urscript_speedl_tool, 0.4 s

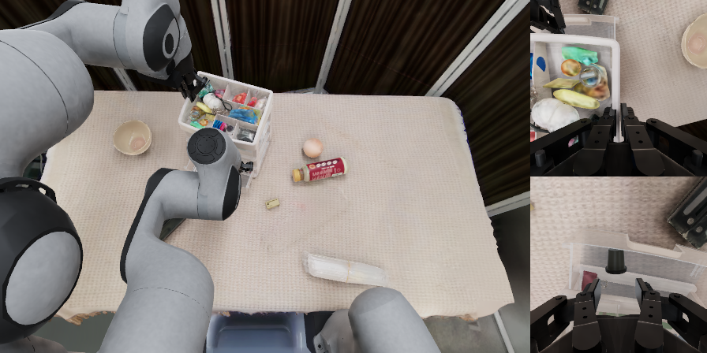R -92 768 328, 3 96 28, -100 0 9, 40. L -197 619 473, 0 100 -1, -95 1 31, 5. Camera 842, 0 93 37, 100 -1 0

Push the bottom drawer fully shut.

speedl(in_tool([0.002, 0.001, -0.023, 0.00, 0.00, 0.01]), a=5) # right
rq_move(135) # right
speedl(in_tool([0.000, 0.000, 0.000, 0.00, 0.00, 0.00]), a=5) # left
rq_move(255) # left
